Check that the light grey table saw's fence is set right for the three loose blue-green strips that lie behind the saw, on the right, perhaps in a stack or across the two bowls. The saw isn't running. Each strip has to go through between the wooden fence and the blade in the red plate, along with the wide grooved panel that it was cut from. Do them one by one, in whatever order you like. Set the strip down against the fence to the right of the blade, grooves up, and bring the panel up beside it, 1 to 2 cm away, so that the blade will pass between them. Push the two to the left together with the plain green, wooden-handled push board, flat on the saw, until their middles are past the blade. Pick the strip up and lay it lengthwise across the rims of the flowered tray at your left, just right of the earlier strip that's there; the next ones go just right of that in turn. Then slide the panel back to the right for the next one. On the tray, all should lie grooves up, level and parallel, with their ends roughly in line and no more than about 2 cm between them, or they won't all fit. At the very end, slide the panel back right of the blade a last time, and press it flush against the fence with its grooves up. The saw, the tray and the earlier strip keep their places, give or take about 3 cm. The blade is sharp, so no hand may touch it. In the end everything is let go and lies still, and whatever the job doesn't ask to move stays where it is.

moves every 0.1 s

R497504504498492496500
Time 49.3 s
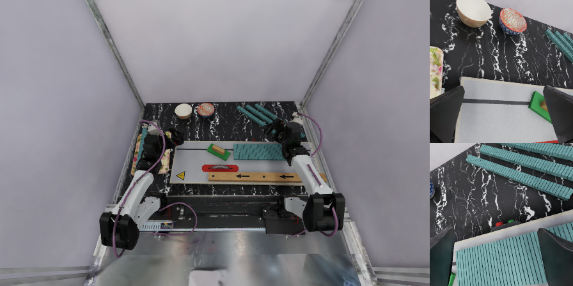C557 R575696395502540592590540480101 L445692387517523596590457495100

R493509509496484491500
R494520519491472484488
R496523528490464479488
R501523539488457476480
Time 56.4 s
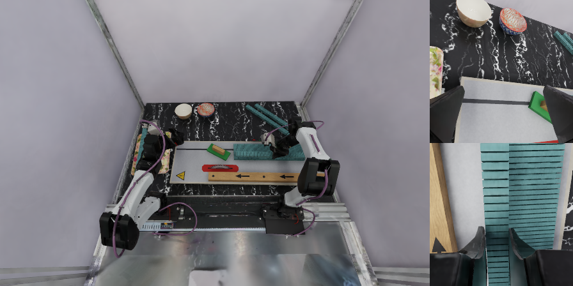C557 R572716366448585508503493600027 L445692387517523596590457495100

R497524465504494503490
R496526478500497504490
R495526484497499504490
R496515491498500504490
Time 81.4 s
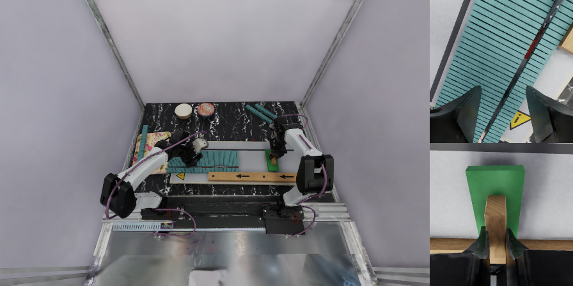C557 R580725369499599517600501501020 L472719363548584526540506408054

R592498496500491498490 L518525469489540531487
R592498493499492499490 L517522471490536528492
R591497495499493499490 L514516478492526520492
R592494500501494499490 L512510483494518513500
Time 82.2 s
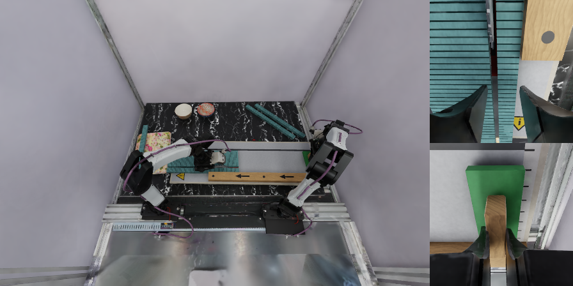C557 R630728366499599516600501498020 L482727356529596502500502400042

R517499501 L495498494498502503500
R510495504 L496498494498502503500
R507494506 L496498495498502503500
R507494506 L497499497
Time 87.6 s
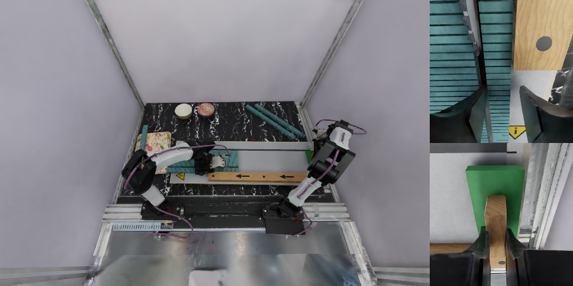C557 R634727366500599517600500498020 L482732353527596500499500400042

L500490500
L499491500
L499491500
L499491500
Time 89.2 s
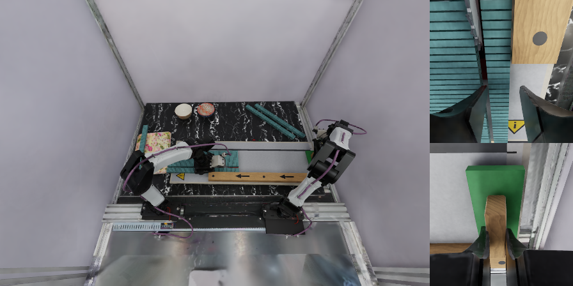C557 R634727366500599517600500498020 L481730353527596500499500400042

L503513502
L501515501
L499517499
L497516497
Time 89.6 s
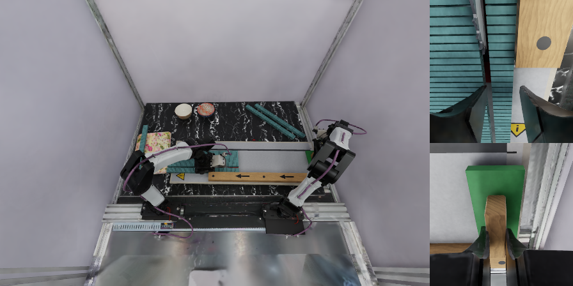C557 R634727366500599517600500498020 L482730354529596502499502400042

L497515497
L497514497
L497514497
L497514497
L497513497
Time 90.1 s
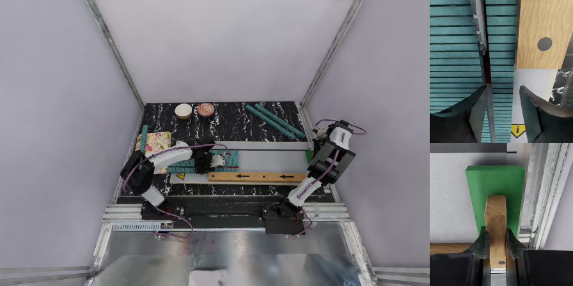C557 R634727366500599517600500498020 L483731354529596502499502400042

L497513497498500502500
L496513495497500503500
L495513494497500503500
L494513494496501503500
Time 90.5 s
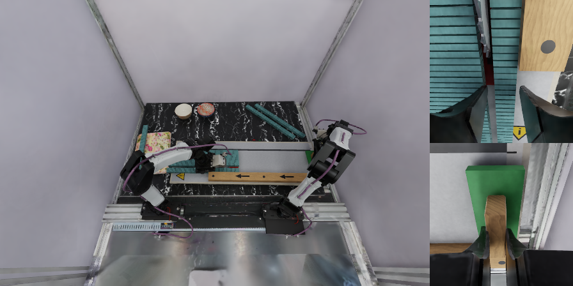C557 R634727366500599517600500498020 L483731355530595503499504400042

L494513494496500503500
L493513493496500503500
L494513492496501504500
L494513492495501504500
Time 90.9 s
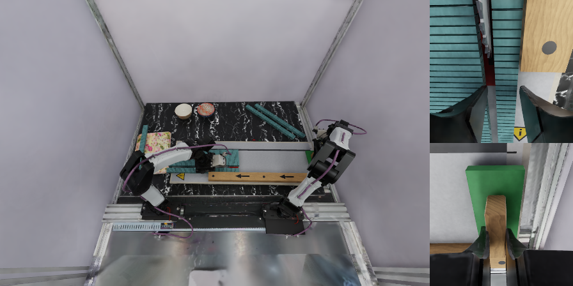C557 R634727366500599517600500498020 L483731355531595504499505400042

L494512492495501504500
L493512492495500504500
L493504493495501504500
L492495493495501505500
L493495494495501504500
L494496494496501504500
L496496496497501502500
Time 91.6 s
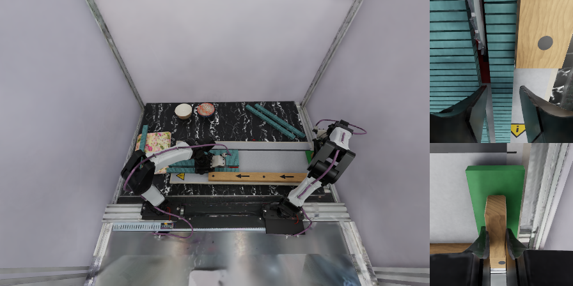C557 R634727366500599517600500498020 L482731354527596501499501400042

L499494498
L500493500
L501493500
L501493500
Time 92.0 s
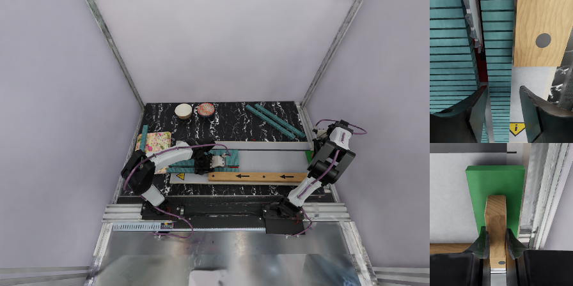C557 R634727366500599517600500498020 L481731353527596500499501400042

L502493501
L503494502
L503495502
L501498500
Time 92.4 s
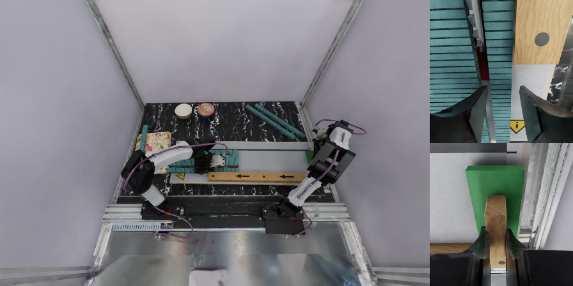C557 R634727366500599517600500498020 L482730353527596500498501400042

L500499500
hold
hold
hold
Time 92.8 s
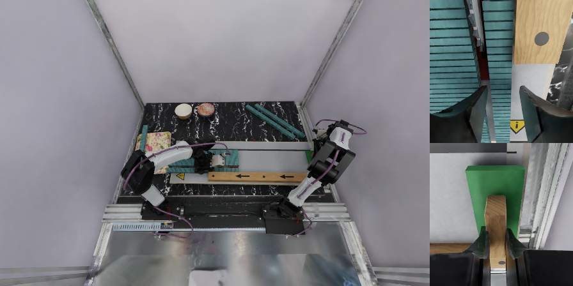C557 R634727366500599517600500498020 L482730353527596500498500400042

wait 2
R500504498 L502507500
R500509496501499499490 L503515500
R499509496 L502518500
R498509494499500500490 L500521499
R497505494499500501514 L499515498
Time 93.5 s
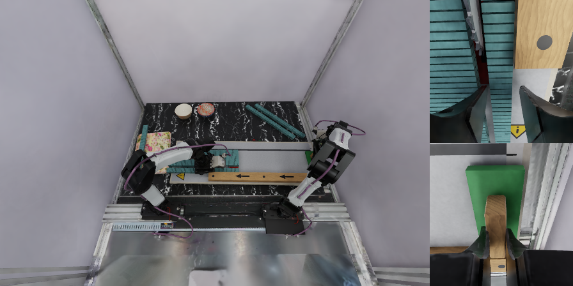C557 R634729366500598517600500498020 L482732353528596500498501400042

R498503495499500500506 L500508498
R497501494499500501527 L501505499
R496499493498500501518 L501505499
R493492490497500502516 L501505499500499501494
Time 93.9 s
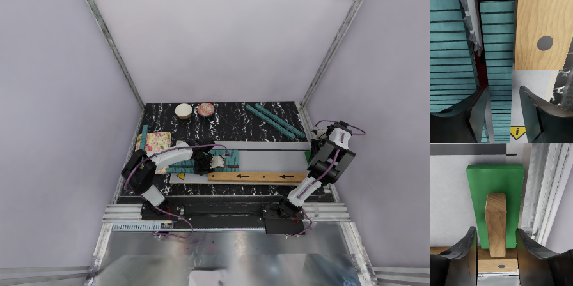C557 R634729366500598517600500498046 L482733353528596500498501400042

R491485489496500503500 L501505499500499500494
R491473493497499503500 L501505499500499500492
R493462500499498503500 L500505499
R493466517504495501500 L500505498499500501477
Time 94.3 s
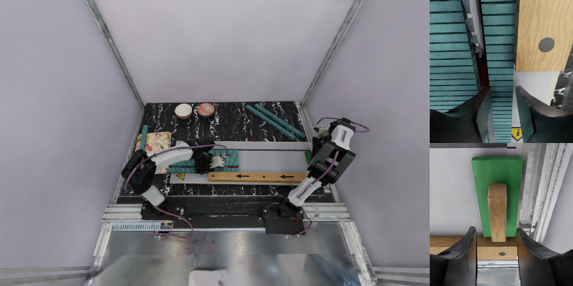C557 R634722367500599517600501498047 L482733354528596500498501400030

R491475530508491500500 L499504498499500501480
R478491547511485501500 L498500498499500501485
R466501561513478503500 L497496497499500501487
R458507575515473504500 L493490495497500502487
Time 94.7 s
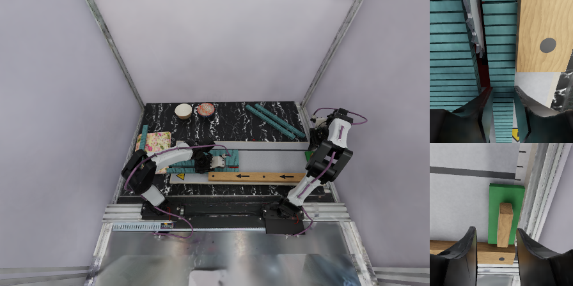C557 R629717379498597526599499511047 L482733354528596501498501400026

R456509583517471504500 L489484493496501504487
R455508585518470503500 L487469493496501504490
R454507586519470503500 L486454493496502503490
R454506584519470503500 L482452495497501502490
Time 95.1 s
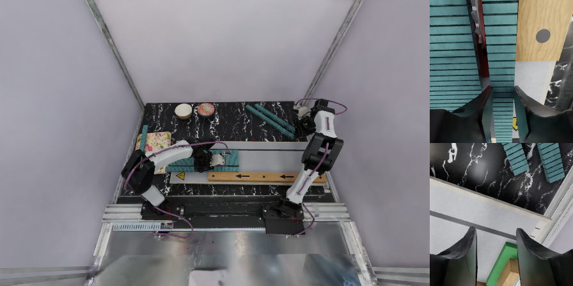C557 R615719403486592537593499538047 L481727354526597499499499400026

R453506583519470504500 L477454496498501500490
R453506582518470503500 L462467499499498499490
R453507581518471503500 L452476504501495499490
R457514576515476503500 L438483515503483498490
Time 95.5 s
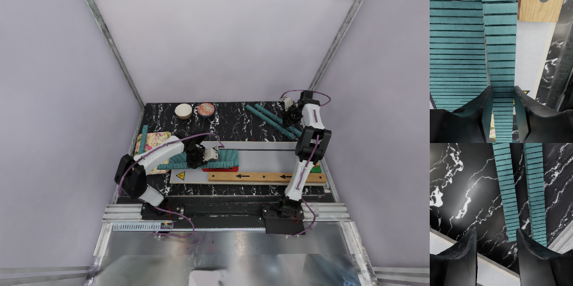C557 R602722428474585546580493560047 L471719356527596501506499400026

R461522570513482503500 L429490522503474499490
R469535557508489502500 L431495529502466500490
R475544547504495501500 L439498534502463500490
R482538531502496501500 L448499534501463500490
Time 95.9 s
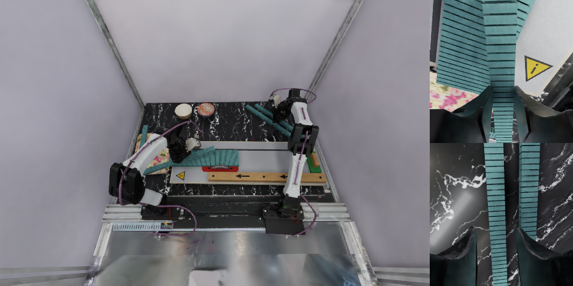C557 R595731443468582548573489567047 L452718363526596510536500407026

R486527520501497501500 L451501535502462500490
R492512511 L451501537502460501490
R495500509 L450498539504459501490
R495498507 L450495541505458501490
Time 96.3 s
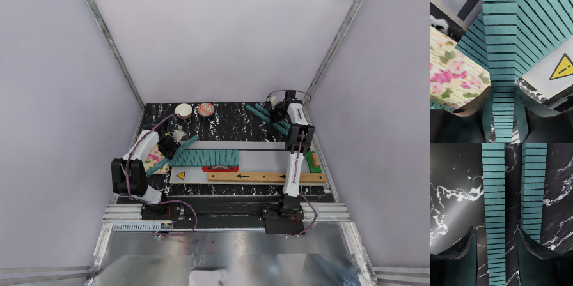C557 R592737447467582547572490569047 L435722372520596517573497432026

R495501504 L449494542505458502490
R495502503 L448494542505458502490
R495502503 L447494541504458502490
R495503502 L446494540505458503490
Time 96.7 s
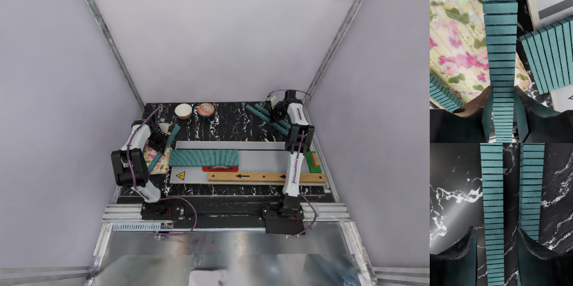C557 R592737448467581548572489569047 L423723381513597523592497462026

R496503501 L445494540505458503490
R497503500 L445498540506463504490
R499503499 L445503539507468504490
R499503498 L451516529506480504490
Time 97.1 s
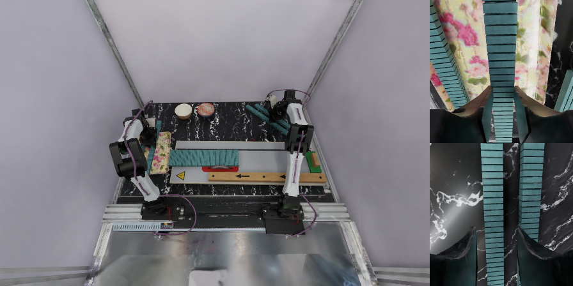C557 R591737448467581549571488569047 L406727391502597526600497501026

R499503498 L456526519505490503490
R500502498 L468522509503495503490
R500502498 L477517502501497503490
R500502498 L487507501
